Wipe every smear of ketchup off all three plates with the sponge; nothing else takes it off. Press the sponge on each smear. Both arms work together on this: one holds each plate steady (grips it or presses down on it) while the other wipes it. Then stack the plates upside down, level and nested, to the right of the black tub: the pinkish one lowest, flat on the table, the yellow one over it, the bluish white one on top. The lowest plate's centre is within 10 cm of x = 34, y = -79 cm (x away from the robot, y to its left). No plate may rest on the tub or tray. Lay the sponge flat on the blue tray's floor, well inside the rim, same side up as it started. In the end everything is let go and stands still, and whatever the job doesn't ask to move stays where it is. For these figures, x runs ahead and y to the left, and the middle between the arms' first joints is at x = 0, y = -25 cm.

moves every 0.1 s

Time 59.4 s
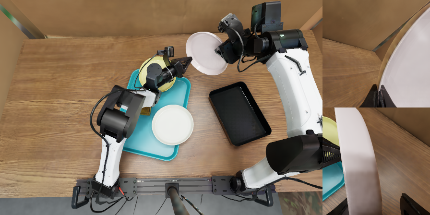C570 R552629355469577556580489559044 L530654363581494559536426443003

R498510505
R498509504
R498508504
R498508505
R497507505
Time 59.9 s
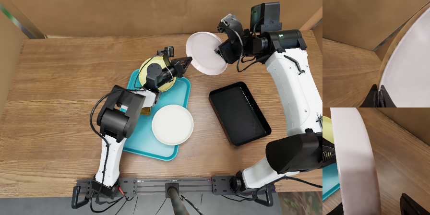C570 R552630356469577556581490558044 L530654363581494559536426443003

R497507504
R498504502
hold
hold
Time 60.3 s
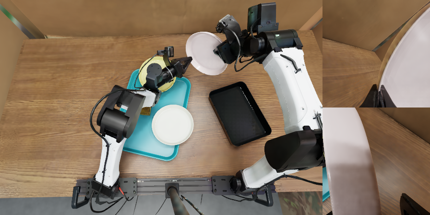C570 R552632357470578556581490558044 L530654363581494559536426443003

hold
R499500500501500501460
R499500500501500501460
R502499500500500500480
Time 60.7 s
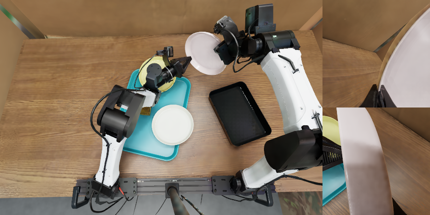C570 R549632356467577554580492560014 L529655364580494560537426444003

R506497501501502499487 L501498497
R505497501501501499487 L501498497
R505497501501501499487 L501498497
R504497501 L501498497
R504497501 L501498497
R504497501 L501498498500501500538
R504497501 L501498498500501500538
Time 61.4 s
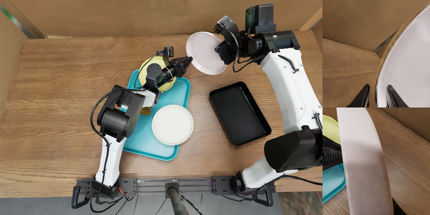C570 R551633356470578555581490558014 L529655363580494559536426443028

R502497500 L501498498500500500522
R496496499
R493496499501497502490
R493496499501497502490 L499498500
R493496499501498502490 L491499496
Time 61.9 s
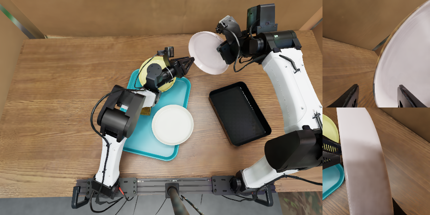C570 R552633357471578556582489557014 L530655363581494559536426443039

R494496499 L483500491498499501500
R508492496503499499490 L472502484
R520487493506500496490 L464500480
R519487492506500496490 L468500487
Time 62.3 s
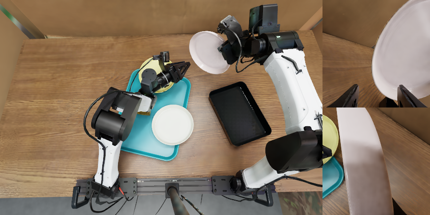C570 R554631356471577557581488557014 L524655357581495559536426444039

R528491487506501492490 L469506491495498503500
R534498484506501489490 L470511489492499506500
R539504483505502486490 L468510489492499507500
R544505483506502484490 L467507493493499509491
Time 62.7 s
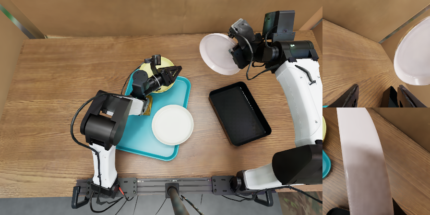C570 R564630353478575563580477555014 L515658354580505560540422452037

R545505483506502483490 L469508495492499510491
R547505481506502483490 L470507495492499511500
R533504485504501487490 L479504497496500508500
R533504485503501486490 L479498501498500508500
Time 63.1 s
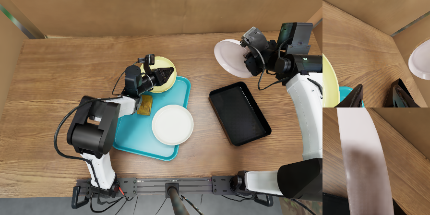C570 R575631349487573567577465552014 L508660353578517560548421461031

R536506484504502485490 L477498503496499509500
R539506483504502485490 L475492507498499509500
R542506481504503484490 L474486510500499509500
R543506481504502484490 L474486510499499510500
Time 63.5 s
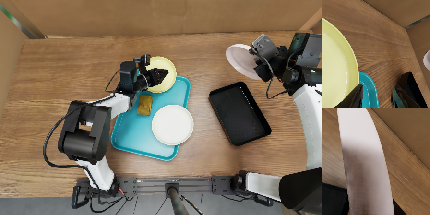C570 R587632345498569573572451549014 L501663352575535556557422473031

R539507482503502485490 L475488508499500509500
R540507481503501484490 L473489509499499510500
R540508481504501484490 L471492509498499511500
R542508480504501484490 L470493509497499511500
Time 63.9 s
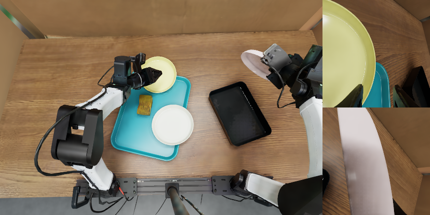C570 R601634340509563577565438543014 L494665351570549551564425483031

R541509479504501484490 L469495510497498512500
R539509480503500484490 L469498510497498512500
R538509480503499484490 L468501510496498513500
R534511482502499486490 L470501511496498512500
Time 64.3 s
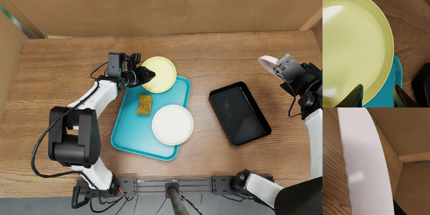C570 R615635335521555581555425536014 L487667350564562545572431492031

R530513483501499488490 L471504512497499511500
R529517484501499489490 L470508510495499512500
R531520484501499489490 L468514508492499513500
R530524484500499490490 L468517508491498513500
